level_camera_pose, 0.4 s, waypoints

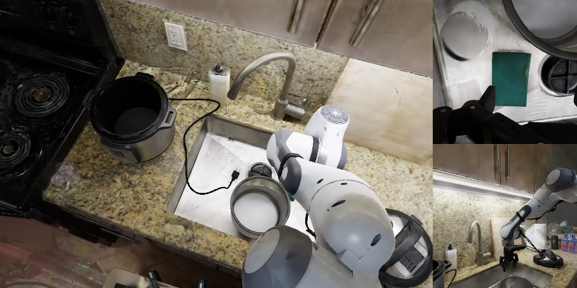R 252 951 348, -9 99 -10, -90 -4 44, 83. Camera 1105, 0 90 44, 100 0 0
R563738337491599490410496544083

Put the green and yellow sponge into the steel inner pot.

R569768341490598481411500546085
